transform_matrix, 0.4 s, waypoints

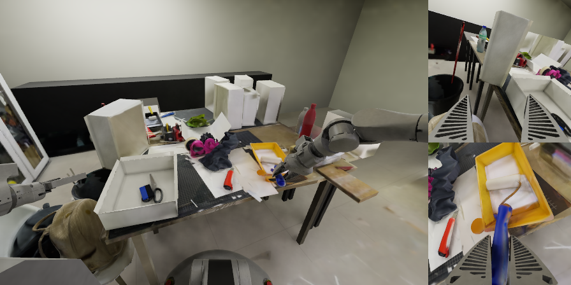R 363 -265 75, 45 23 -86, -12 -94 -31, 39. L 262 574 142, 90 -18 -40, -7 -96 28, 113. Base. Camera -235 22 590, 87 1 -50, 1 -100 0
right matrix: 0.884 -0.119 0.452 0.363 -0.243 -0.943 0.227 -0.265 0.399 -0.311 -0.862 0.075; gripper: 0.039
left matrix: 0.437 -0.072 0.897 0.262 0.218 -0.959 -0.183 0.574 0.873 0.275 -0.403 0.142; gripper: 0.113
base: 0.000 0.000 0.000

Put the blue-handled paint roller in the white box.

right matrix: 0.881 -0.121 0.457 0.364 -0.246 -0.943 0.224 -0.267 0.404 -0.310 -0.861 0.080; gripper: 0.000
left matrix: 0.437 -0.074 0.896 0.262 0.217 -0.958 -0.185 0.574 0.873 0.276 -0.403 0.142; gripper: 0.114
